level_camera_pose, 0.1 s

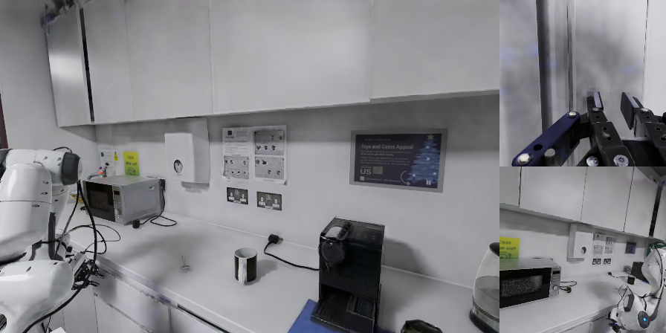R -697 646 1037, 54 68 49, -38 72 -58, 27. Camera 551, 0 13 99, 100 2 0
R326662509554568549462572442027

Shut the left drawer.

R327664514553570548461570441026
